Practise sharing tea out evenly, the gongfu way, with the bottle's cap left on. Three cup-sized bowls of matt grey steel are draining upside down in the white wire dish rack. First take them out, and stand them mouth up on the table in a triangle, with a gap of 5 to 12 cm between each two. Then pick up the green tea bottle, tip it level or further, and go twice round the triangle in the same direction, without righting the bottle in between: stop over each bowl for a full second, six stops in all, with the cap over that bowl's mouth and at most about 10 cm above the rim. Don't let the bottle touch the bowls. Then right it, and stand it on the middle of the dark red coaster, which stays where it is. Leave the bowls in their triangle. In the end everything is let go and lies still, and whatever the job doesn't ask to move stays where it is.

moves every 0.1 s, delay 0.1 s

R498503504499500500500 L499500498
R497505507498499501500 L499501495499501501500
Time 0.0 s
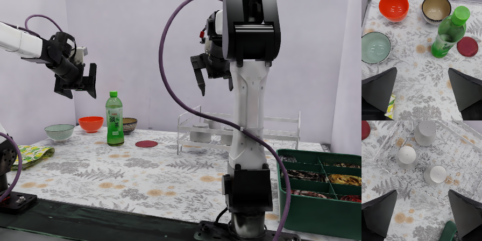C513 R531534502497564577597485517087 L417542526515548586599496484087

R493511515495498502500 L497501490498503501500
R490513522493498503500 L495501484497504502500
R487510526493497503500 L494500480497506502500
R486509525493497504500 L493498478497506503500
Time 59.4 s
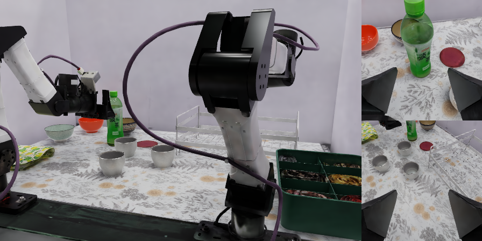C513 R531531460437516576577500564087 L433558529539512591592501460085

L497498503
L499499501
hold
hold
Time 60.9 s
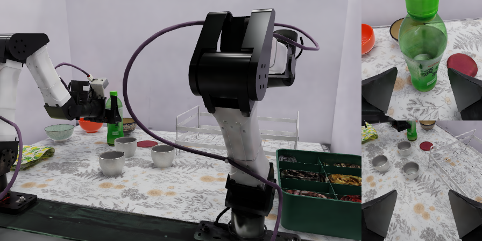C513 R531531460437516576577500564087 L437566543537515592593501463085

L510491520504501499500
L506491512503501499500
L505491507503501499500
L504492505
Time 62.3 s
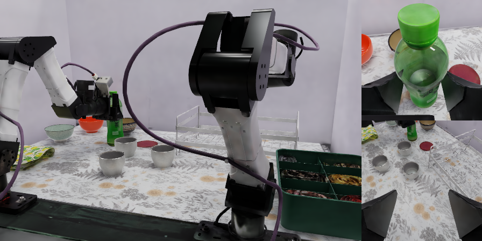C513 R531531460437516576577500564087 L439564549537511592593500463057

L500488500
L500474499
L500460499
L499449496501500502490
L499439494504500503490
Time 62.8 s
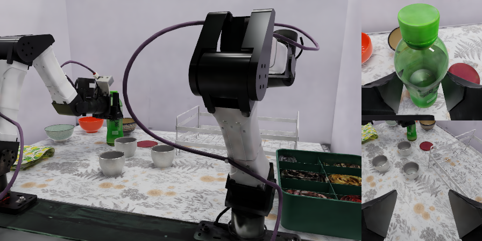C513 R531531460437516576577500564087 L439563549537517591593501463057

L499442491507501508490
L499452487509502513490
L500467482508502519490
L500478479508503523490
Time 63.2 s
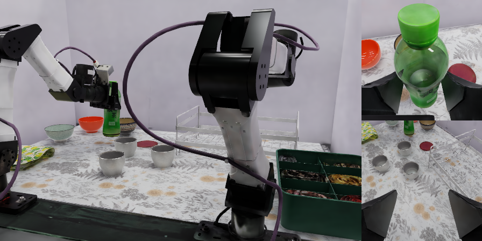C513 R531531460437516576577500564087 L438554547537519591592507462057

L500483477508503526490
L497484477509502527490
L493487477509501528490
L492490477508501529490
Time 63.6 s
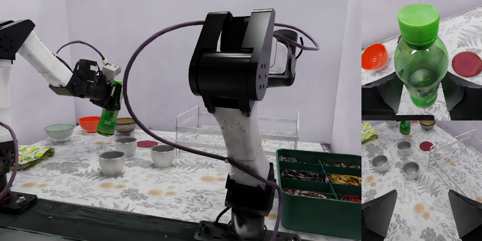C513 R531531460437516576577500564087 L440553542536524590586529458057

L491491478508501529490
L491491479508501529490
L491491480508501529490
L490490480508501529490
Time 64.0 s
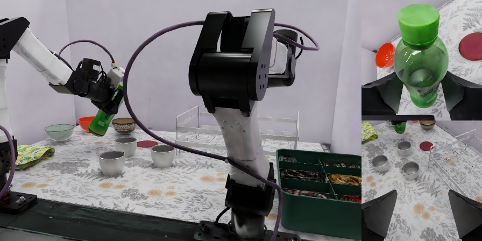C513 R531531460437516576577500564087 L439554536532532589572554455057

L490490481508501529490
L490490481508501529490
L489490482508500529490
L489491483508500529490
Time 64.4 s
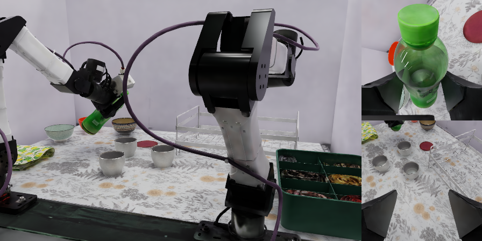C513 R531531460437516576577500564087 L439555532527536589554571455057

L489492483508500530490
L488492483508500530490
L488492484508500530490
L487492484507500530490
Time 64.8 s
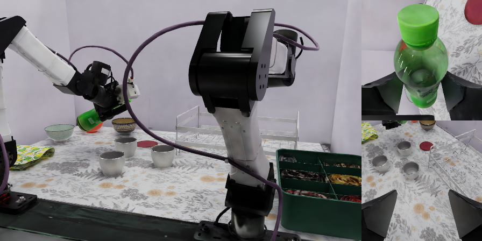C513 R531531460437516576577500564087 L439557528521539590532584456057

L487492485508500530490
L487494484508500530490
L487496484507499530490
L488495486507499528490
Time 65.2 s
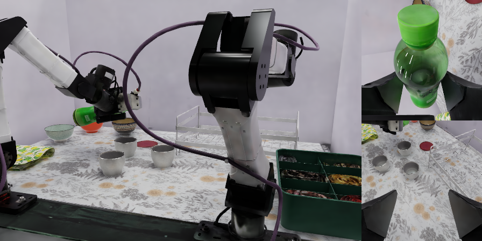C513 R531531460437516576577500564087 L438558525514541590507590458057

L489493490507498523490
L488497490506498522490
L488500490506498522490
L489500491505498519490
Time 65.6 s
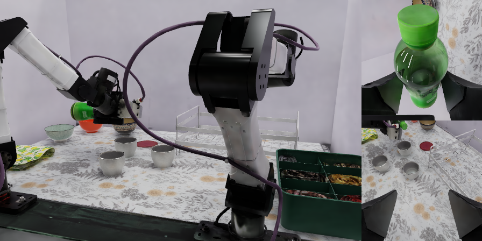C513 R531531460437516576577500564087 L437557523509540591490592461057

L491500492505498517490
L492497493505498514490
L492496494505498511490
L492496494505497508490
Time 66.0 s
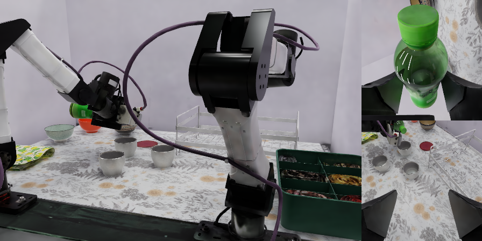C513 R531531460437516576577500564087 L437558522506540592479590462057

L492496495504497506490
L493496495504497505490
L493497495503497505490
L494497496503497504490
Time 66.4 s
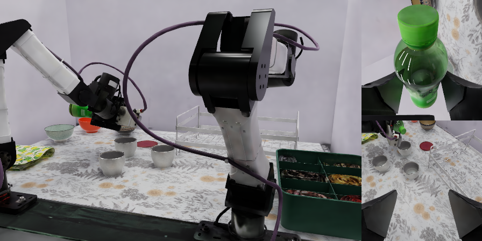C513 R531531460437516576577500564087 L436558521504538592476590464057

L495497497502498502490
L496496499
L498497499
L500497500
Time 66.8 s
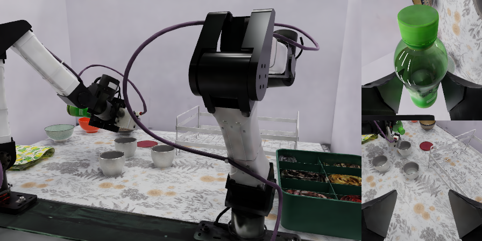C513 R531531460437516576577500564087 L435558520501537593474590465057

L501497500
L500497500
L501497500
L501498500
L501498500
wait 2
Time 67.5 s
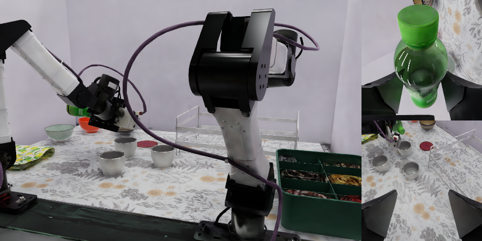C513 R531531460437516576577500564087 L435558520501536593474590465057

hold
hold
hold
hold
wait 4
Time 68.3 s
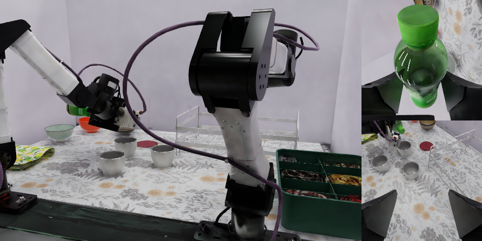C513 R531531460437516576577500564087 L435557520501536593474590465057

hold
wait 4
L500501492
L499501484
L497502470499501501490
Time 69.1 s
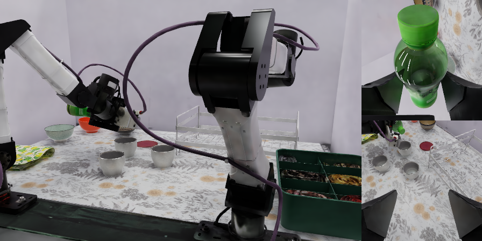C513 R531531460437516576577500564087 L436557520502536593475590466057

L494503459499501502490
L490504458499500503490
L487505457498498503490
L485507457498497504490
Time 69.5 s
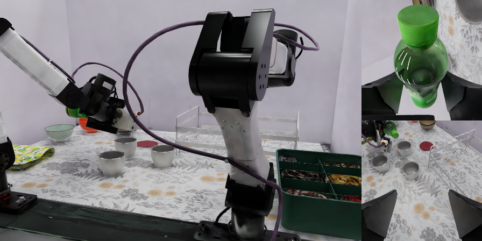C513 R531531460437516576577500564087 L438556508510536593474591467057

L484510454498497504490
L484510467498496505490
L483511467498496506490
L482511465498495507490
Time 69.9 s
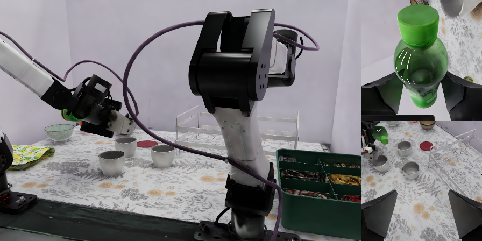C513 R531531460437516576577500564087 L438556496514537592475591467057

L481511461498495507490
L481510464499496507490
L478510472500494508490
L476509484501492509490
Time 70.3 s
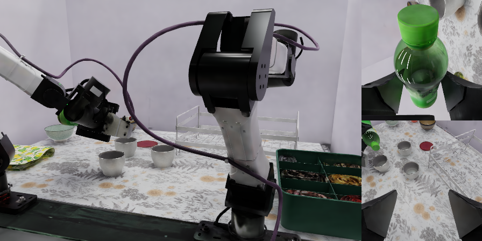C513 R531531460437516576577500564087 L439557484518539590476591466057

L478508492501492510490
L480506499502493509490
L482503501503494509490
L484502501503495508490
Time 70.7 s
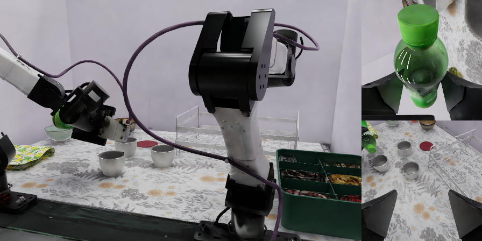C513 R531531460437516576577500564087 L437558481516541590475590464057

L485502501503495508490
L486502501503495508490
L489502501502496506490
L493502501501497505490
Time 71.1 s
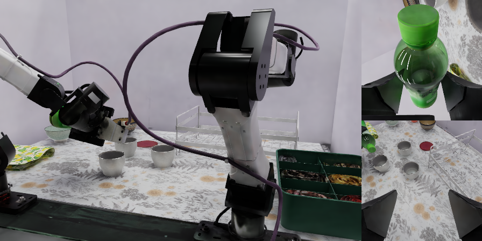C513 R531531460437516576577500564087 L434558481511539591473590465057

L496502501500499503490
L499502501
hold
hold
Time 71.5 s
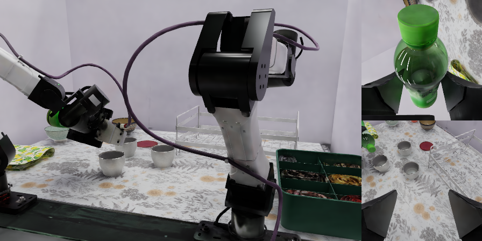C513 R531531460437516576577500564087 L433558481509539592471589465057

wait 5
L509500503
L516500506500500500490
L530499511501499499490
L543494515502498496490
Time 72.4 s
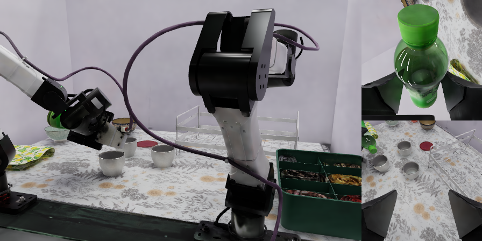C513 R531531460437516576577500564087 L434562482506541591465586463057

L549487517503498492490
L551484519504498491490
L548484519504497491490
L549485520504497493490
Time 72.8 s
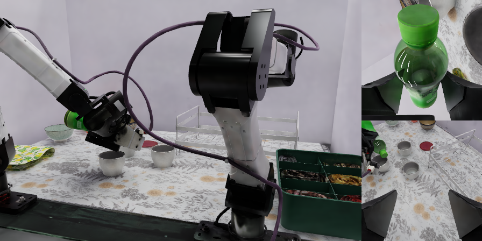C513 R531531460437516576577500564087 L446562487505540591467587463057

L537485514504498493490
L536485514504497494490
L537485515504497494490
L541485517504496495490
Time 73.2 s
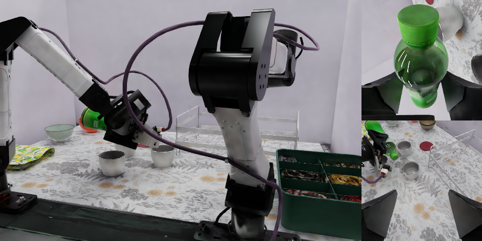C513 R531531460437516576577500564087 L458562491504539592469588464057

L537487515503497495490
L528487512503497496490
L516487508503497497490
L509487505503497497490
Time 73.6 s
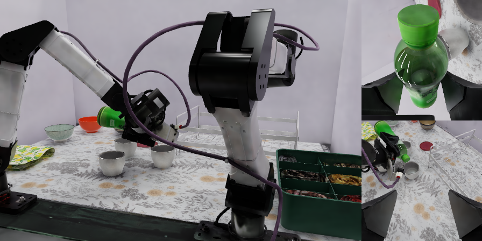C513 R531531460437516576577500564087 L469562495504538592471589464057

L504488502502498497490
L502488502502498497490
L503487502502498497490
L503487502502498496490
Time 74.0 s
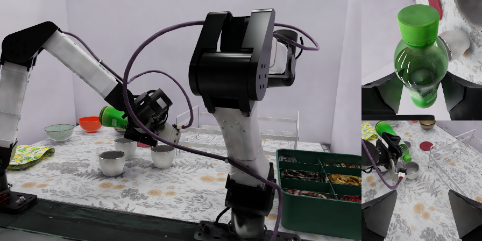C513 R531531460437516576577500564087 L469562496503538592471589464057

L503488502502498496490
L502492501501499497490
L500496500
hold
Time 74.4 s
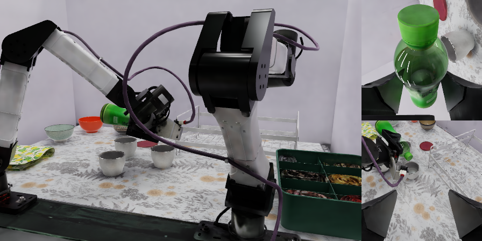C513 R531531460437516576577500564087 L470559496502536593474590465057

hold
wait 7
L495498503
L490499507
L478499515
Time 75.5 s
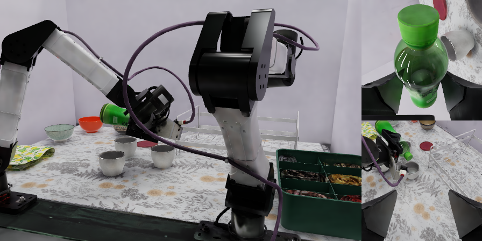C513 R531531460437516576577500564087 L470559497502536593474590465057

L468502520
L474506515
L477507517499504501490
L480507518499506500490
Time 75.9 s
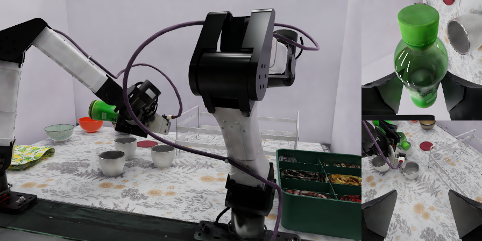C513 R531531460437516576577500564087 L459557503497535594476591466057

L479509518498506500490
L473507522498506501490
L476505522499507500490
L479506520499508499490
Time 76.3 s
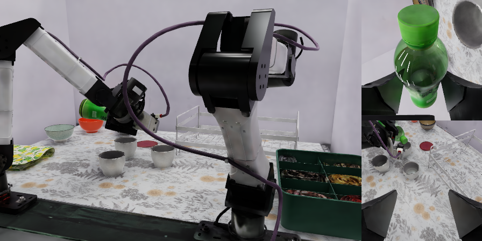C513 R531531460437516576577500564087 L447557510495535594476590465057

L490507513499508499490
L496506511499509499490
L500506509499509498490
L496507510499508499490
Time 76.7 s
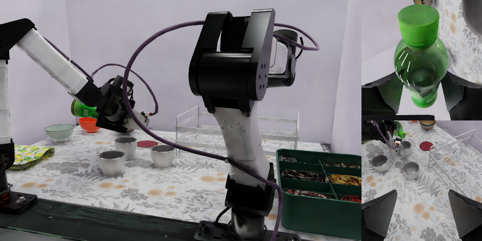C513 R531531460437516576577500564087 L441557514495535593475590465057

L495506510499507498490
L498506508500508498490
L502506505500508498490
L504506504500508498490
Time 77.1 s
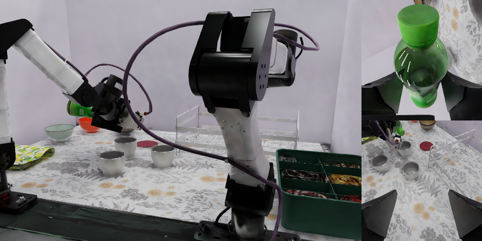C513 R531531460437516576577500564087 L436557517495536593475590464057

L504505504500508498490
L503505505500507498490
L501505505500507498490
L504505503500507498490
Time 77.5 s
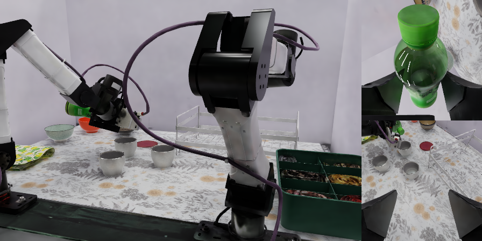C513 R531531460437516576577500564087 L434557519495536593474590464057

L507505501500507497490
L509505500500507497490
L510505500500507497490
L510505499500507497490
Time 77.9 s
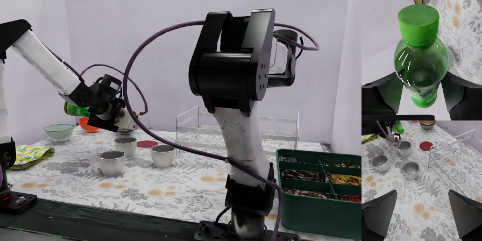C513 R531531460437516576577500564087 L433557519495536593474590464057

L510505499500507497490
L509504500500506498490
L507501500501505498490
L505499501501503498490
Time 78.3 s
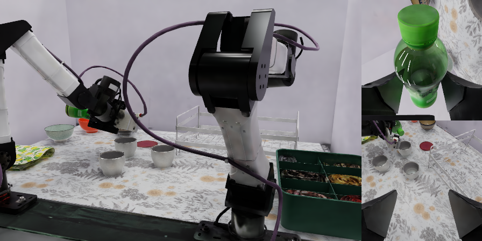C513 R531531460437516576577500564087 L435559519500537593474590464057

L503499500
hold
hold
hold
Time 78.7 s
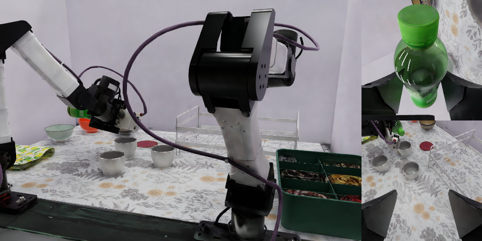C513 R531531460437516576577500564087 L436559519502536593474590465057

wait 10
L499500493
L498500485500500500490
L496501471499501501490
L495504460
L493506461497501502490
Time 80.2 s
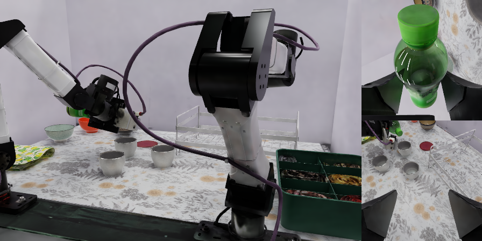C513 R531531460437516576577500564087 L436557514505535594475591467057

L492508459497500502490
L490510458496499503490
L488512455496499504490
L488512453496499504490
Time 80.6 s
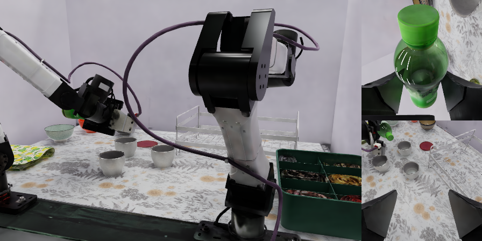C513 R531531460437516576577500564087 L437556501510535593475591468057

L485513453496498505490
L484513459496497506490
L482514467497496507490
L481514473497495508490
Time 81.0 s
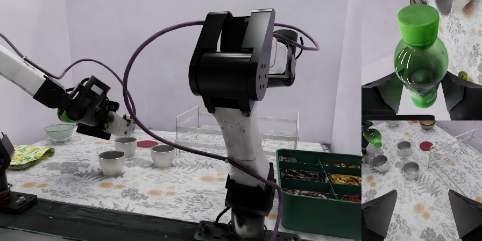C513 R531531460437516576577500564087 L439555487516537592475591468057

L481513484498494508490
L482511491499494508490
L485508498500495507490
L486505500501495507490
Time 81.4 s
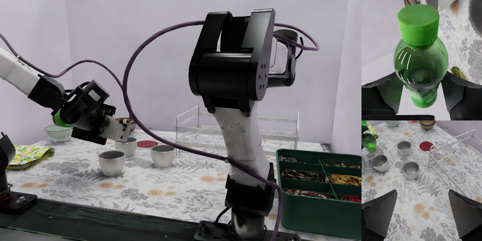C513 R531531460437516576577500564087 L437558482515539591475590465057

L488505500501496507490
L489505500501496507490
L490505500501497507490
L493505500501498506490
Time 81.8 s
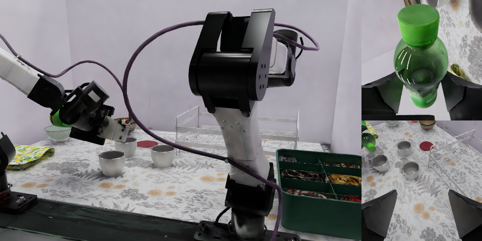C513 R531531460437516576577500564087 L435557482512539591474590465057

L496505500500499504490
L498504500500499503490
L499502500
hold
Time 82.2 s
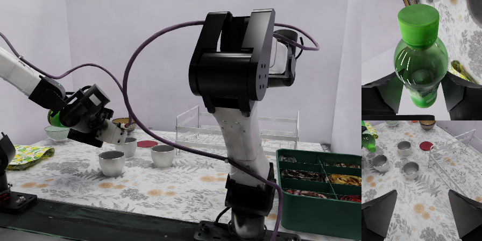C513 R531531460437516576577500564087 L434559482509539592470589465057

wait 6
L508499503
L516499506
L529499512501499499490
L542494517502498497490
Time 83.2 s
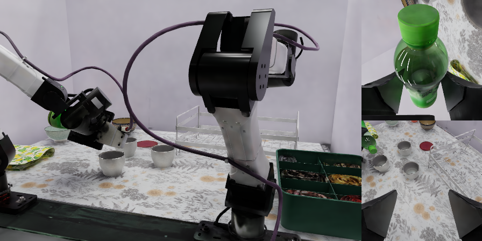C513 R531531460437516576577500564087 L435562482507541591466587464057

L547488519503497494490
L550484520503497492490
L549485521504497492490
L548486522503496493490
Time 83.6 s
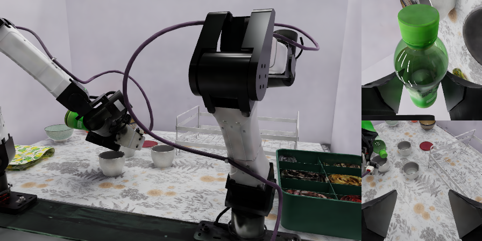C513 R531531460437516576577500564087 L447562486505540591467587464057

L536488517503497494490
L532488515503497494490
L527488513503497495490
L529488514503497495490
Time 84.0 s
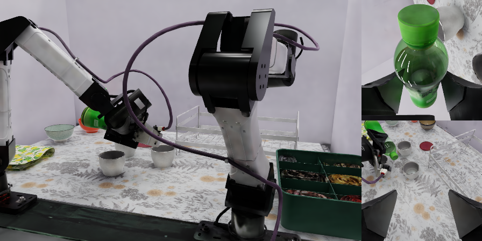C513 R531531460437516576577500564087 L458561491504538592469588464057

L527490514502497496490
L521490512502498496490
L515490510502498497490
L512491509501498497490
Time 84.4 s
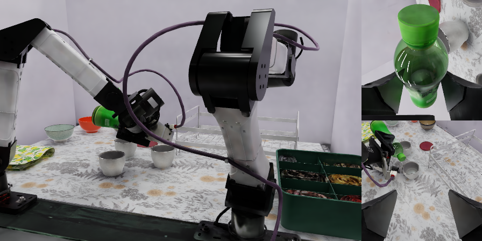C513 R531531460437516576577500564087 L465561493504538593471589465057

L513491509501498497490
L514491509501498497490
L513491508501498498490
L512492508
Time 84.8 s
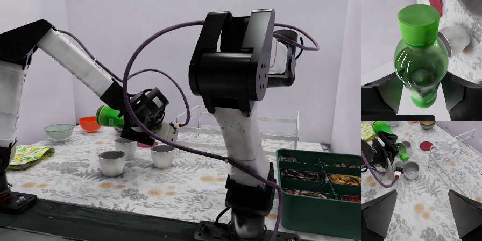C513 R531531460437516576577500564087 L468561494503537593472589465057

L509491507
L506491506
L504491505
L504491505501499498490
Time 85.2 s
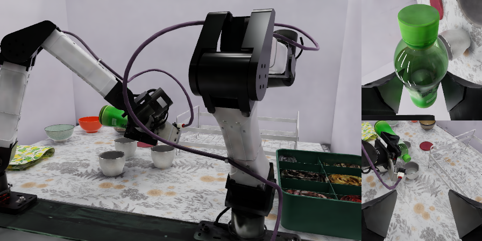C513 R531531460437516576577500564087 L469561495503537593472589465057

L504491505501499497490
L504491506501499497490
L504492505501499498490
L502495503
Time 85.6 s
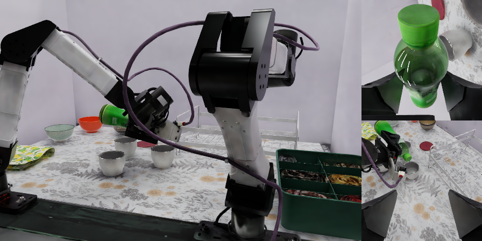C513 R531531460437516576577500564087 L470560496502537593473590465057

L501499501
hold
hold
hold
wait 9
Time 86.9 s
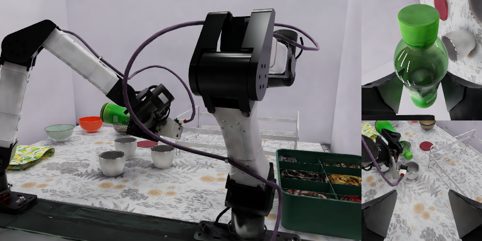C513 R531531460437516576577500564087 L470559496502536593474590465057

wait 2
L499497505500500497490
L498494510499500494490
L497487523498500488490
L498480532497501481490
L502481526497503482490
L506474528497504477490
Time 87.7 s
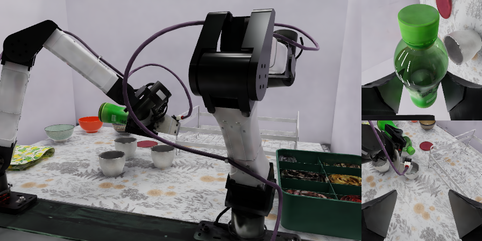C513 R531531460437516576577500564087 L466558505499538592481591463057

L511470529497506473490
L514473524498506475490
L514468530498506471490
L519464532499506467490
